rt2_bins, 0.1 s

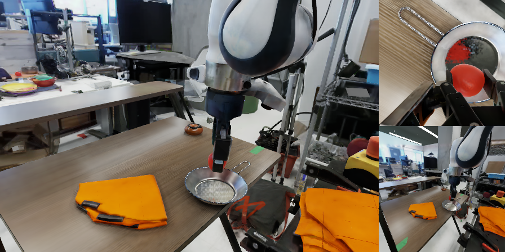R 517 -7 68, 1 -1 -100, -60 80 -2, 43. Camera 254 395 341, 61 -70 -38, -74 -67 5

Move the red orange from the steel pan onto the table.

0 138 126 129 128 128 128 249
